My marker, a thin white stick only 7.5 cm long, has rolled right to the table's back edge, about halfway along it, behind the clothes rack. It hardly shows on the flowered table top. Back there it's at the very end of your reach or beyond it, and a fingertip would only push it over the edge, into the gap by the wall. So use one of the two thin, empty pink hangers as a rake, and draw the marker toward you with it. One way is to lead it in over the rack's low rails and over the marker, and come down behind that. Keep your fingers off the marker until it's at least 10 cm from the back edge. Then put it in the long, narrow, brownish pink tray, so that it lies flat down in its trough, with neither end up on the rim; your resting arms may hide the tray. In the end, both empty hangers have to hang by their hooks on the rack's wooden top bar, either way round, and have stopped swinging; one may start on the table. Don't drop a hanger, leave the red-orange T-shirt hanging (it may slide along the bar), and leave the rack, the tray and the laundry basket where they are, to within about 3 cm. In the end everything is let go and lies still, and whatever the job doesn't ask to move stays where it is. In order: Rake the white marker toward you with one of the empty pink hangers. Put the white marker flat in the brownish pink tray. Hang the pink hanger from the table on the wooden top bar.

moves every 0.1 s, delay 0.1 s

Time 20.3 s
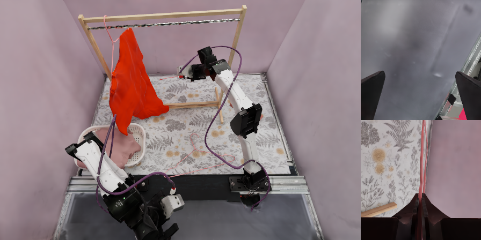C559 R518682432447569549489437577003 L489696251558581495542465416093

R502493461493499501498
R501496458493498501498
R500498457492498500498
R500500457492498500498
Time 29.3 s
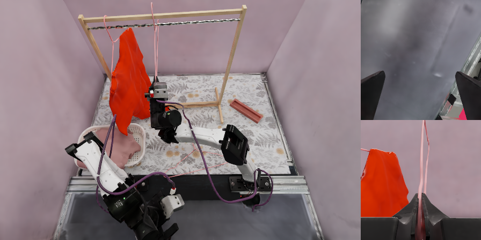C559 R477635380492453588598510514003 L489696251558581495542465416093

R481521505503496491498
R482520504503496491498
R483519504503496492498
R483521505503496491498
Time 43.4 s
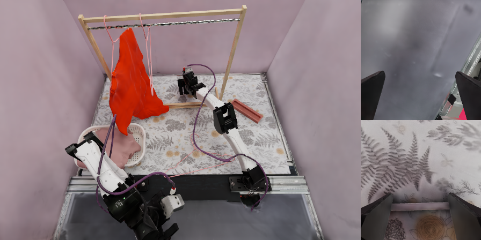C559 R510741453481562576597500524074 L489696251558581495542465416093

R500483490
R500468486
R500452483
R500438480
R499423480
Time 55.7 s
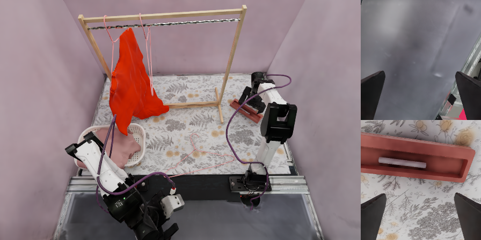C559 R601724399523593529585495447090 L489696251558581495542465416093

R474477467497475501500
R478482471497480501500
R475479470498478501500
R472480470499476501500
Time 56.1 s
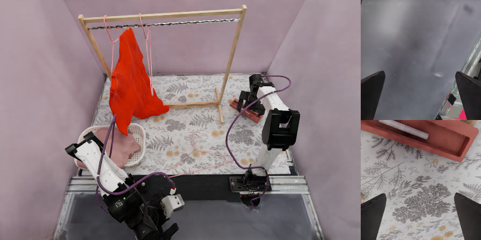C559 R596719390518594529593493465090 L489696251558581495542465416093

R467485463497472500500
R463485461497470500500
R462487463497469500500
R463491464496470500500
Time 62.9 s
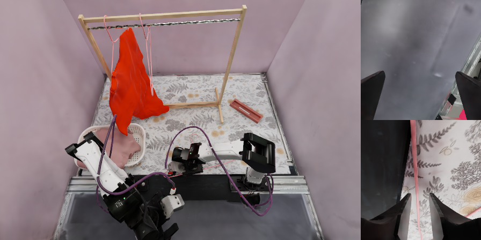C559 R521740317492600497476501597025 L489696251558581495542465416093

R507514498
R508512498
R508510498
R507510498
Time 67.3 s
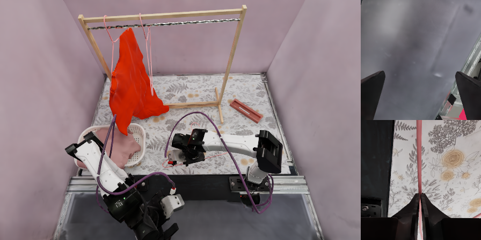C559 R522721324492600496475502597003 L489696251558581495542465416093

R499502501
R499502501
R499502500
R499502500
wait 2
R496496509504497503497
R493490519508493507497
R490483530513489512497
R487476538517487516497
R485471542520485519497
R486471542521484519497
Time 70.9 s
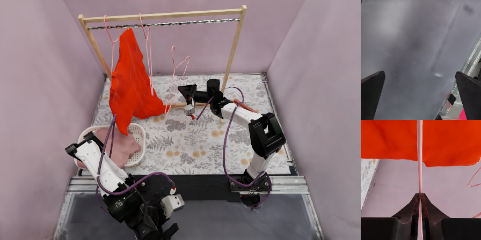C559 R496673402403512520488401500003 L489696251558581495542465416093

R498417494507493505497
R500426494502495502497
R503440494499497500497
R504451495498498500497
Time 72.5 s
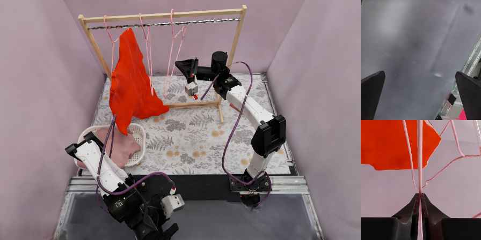C559 R494638403401505513494401491003 L489696251558581495542465416093

R501495499
R501496499
R500496499
R501495507
R503494515
R504496524
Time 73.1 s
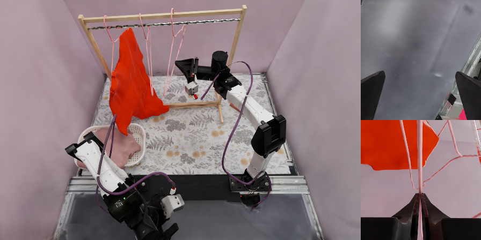C559 R495636403401503513495401489003 L489696251558581495542465416093

R504510532
R502524536495500497497
R501530536494500497497
R500532527494500497497
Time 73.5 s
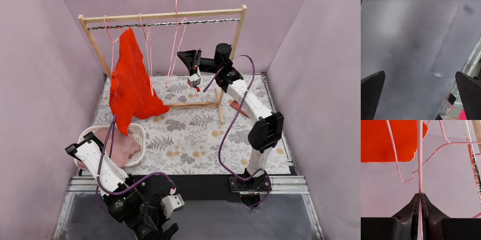C559 R497631411401501514497401485003 L489696251558581495542465416093

R499533517495499497497
R497529509496499498497
R496529506496499498497
R496534506496499498497
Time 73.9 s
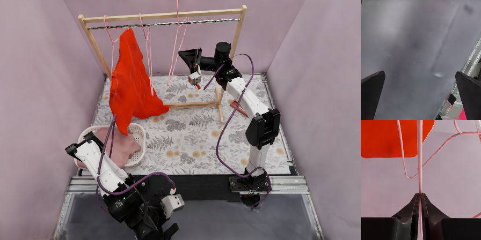C559 R498634415401501514497401486003 L489696251558581495542465416093

R497537506495500498497
R497534506495500498497
R497530505496500498497
R498526504497500498497
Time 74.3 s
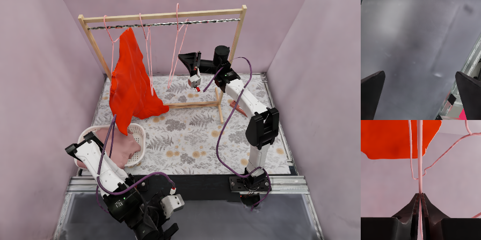C559 R497639415401502513497401487003 L489696251558581495542465416093

R498528503496500498497
R498529503496500498497
R498525503496500498497
R498520502497500498497
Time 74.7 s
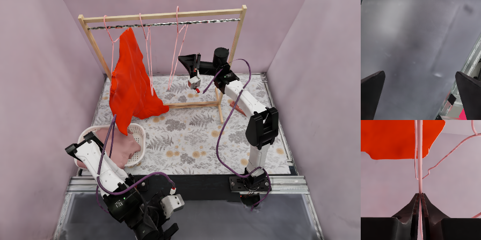C559 R497642415401502513497401487003 L489696251558581495542465416093

R498517502497500498497
R498518502497500498497
R498518502497500498497
R498517502497500498497
R499512502
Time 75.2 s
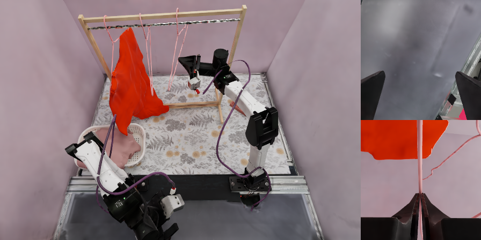C559 R497644415401502513496401488003 L489696251558581495542465416093

R499507501
R499506501
R499505501
R499504501
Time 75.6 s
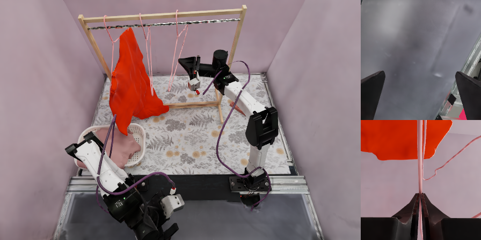C559 R497645415401503513495401489003 L489696251558581495542465416093

R499503501
R499503501
R500503502
R500503502
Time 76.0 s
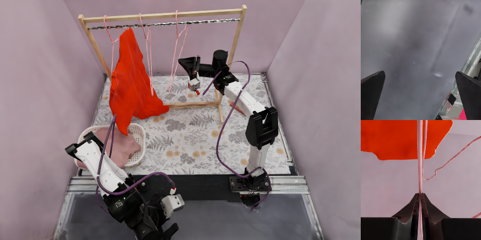C559 R497646416401503513495401489003 L489696251558581495542465416093

R500503502
R499502501
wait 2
R500500500499500500539
R500500500499500500539
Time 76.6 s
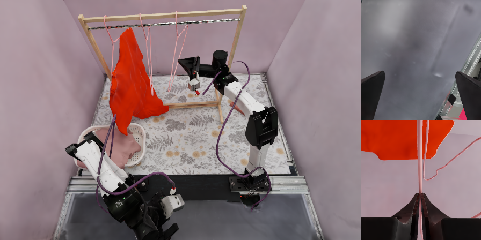C559 R497646416401504513495401489006 L489696251558581495542465416093

R500500500499500500533
hold
hold
R500498500
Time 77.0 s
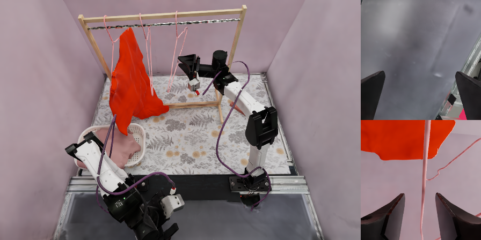C559 R497647416401504513495401490041 L489696251558581495542465416093

R500498500
R503498499
R505498499
R509498498
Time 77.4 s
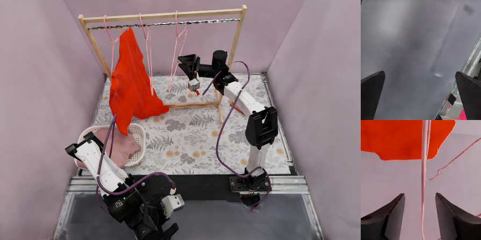C559 R497647416401504513495401490041 L489696251558581495542465416093

R513498497
R518498494
R521497491
R521491482
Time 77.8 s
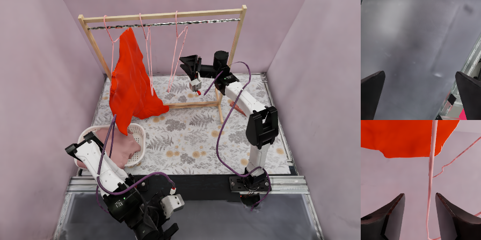C559 R500650417401505514494400493041 L489696251558581495542465416093

R521481474504499502500
R517475463506499503500
R514473456507498503500
R510476453506498503500
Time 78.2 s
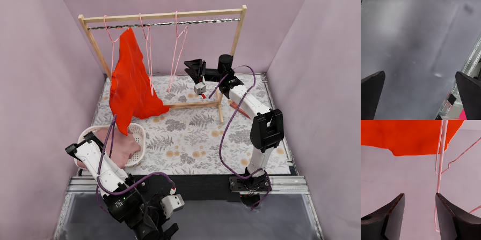C559 R505652413401507514493400495041 L489696251558581495542465416093

R506479456506499503500
R504483461505499502500
R500486466504499502500
R499487471504499502500
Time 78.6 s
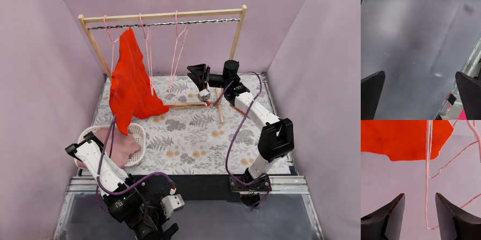C559 R507649402401505513494400493041 L489696251558581495542465416093

R500489476503500502500
R501489480503501502500
R501489482503501502500
R501488486503501502500
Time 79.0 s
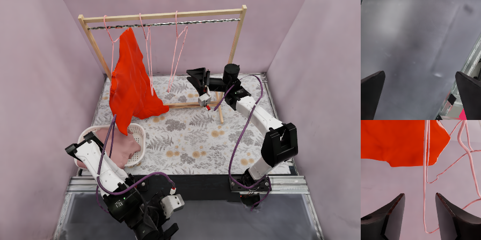C559 R507649396401505512494400492041 L489696251558581495542465416093

R501488486503501502500
R500489486503502502500
R500490484503502502500
R500489486503501502500
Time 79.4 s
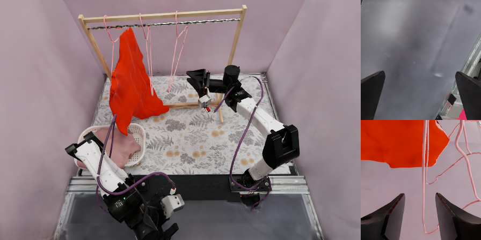C559 R507649394401505512494400492041 L489696251558581495542465416093

R502488489503501502500
R502489492503501502500
R502490493503501502500
R502490493503501502500
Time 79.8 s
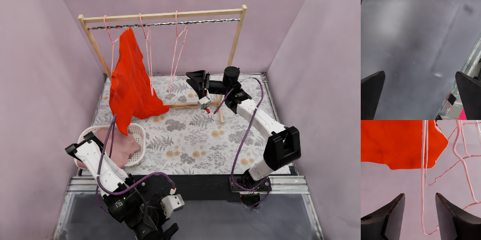C559 R506648392401505512494401492041 L489696251558581495542465416093

R502490493503502502500
R502490494503501501500
R501492495
R500496498
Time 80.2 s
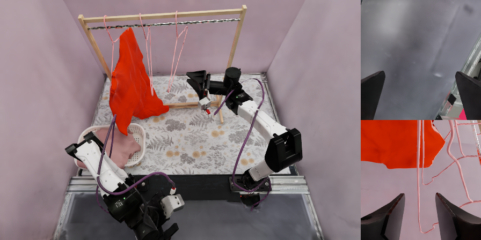C559 R507646391401504513495401490041 L489696251558581495542465416093

hold
hold
hold
hold
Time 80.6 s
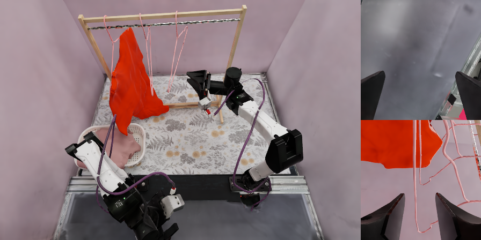C559 R507645390401503513495401489041 L489696251558581495542465416093

hold
hold
hold
hold
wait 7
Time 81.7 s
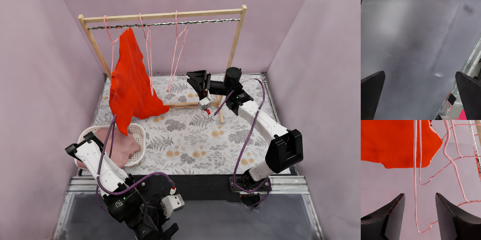C559 R507645390401504513495401489041 L489696251558581495542465416093

done
